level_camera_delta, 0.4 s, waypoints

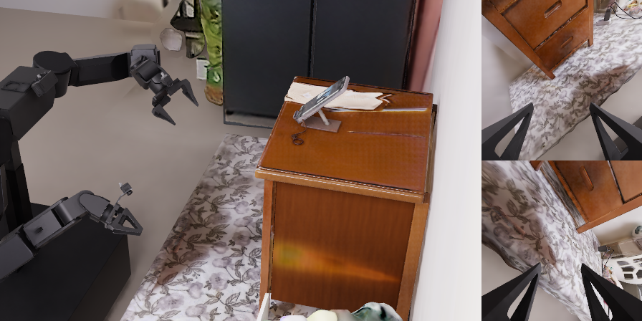R -296 1379 1745, 87 44 -22, 18 -71 -68, 61. L -173 1164 2055, 67 56 -48, -72 36 -59, 92. Base. Camera 1509, 0 55 84, 100 0 0

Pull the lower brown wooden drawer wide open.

R543476532473485492473 L499498493513524509494 B500500500
